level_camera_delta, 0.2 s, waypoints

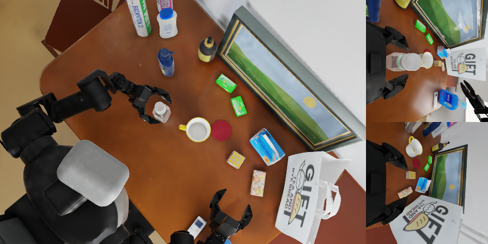R 195 1313 -86, 47 58 66, 83 -3 -56, 92. L -75 1406 235, 69 61 -38, -50 2 -87, 84. Camera 1530, 0 99 14, 100 0 0

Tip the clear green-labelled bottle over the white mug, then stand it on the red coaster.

L486528508496498496454
